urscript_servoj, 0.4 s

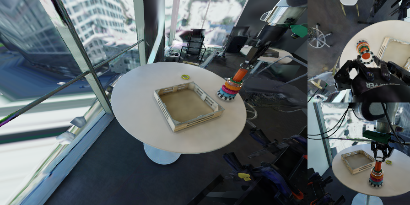R joints -12 13 -9 -119 3 131 -24, 542 -203 223, 0 1 -100, -5 100 1, 59. Camera 348 471 446, 61 -34 -72, -48 -88 1
servoj([-0.2085, 0.2190, -0.1560, -2.0771, 0.0595, 2.2876, -0.4206])
rq_move(84)

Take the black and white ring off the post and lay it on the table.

servoj([-0.2021, 0.2219, -0.1604, -2.0695, 0.0614, 2.2835, -0.4196])
rq_move(199)
